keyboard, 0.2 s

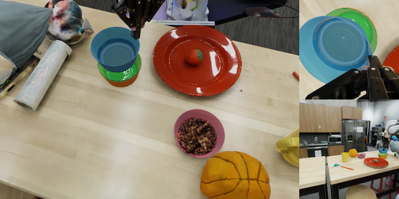R -34 407 391, -14 97 -22, 79 24 57, 2. Camera 540, 0 89 45, 100 0 0

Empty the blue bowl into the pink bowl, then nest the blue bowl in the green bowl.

> x1
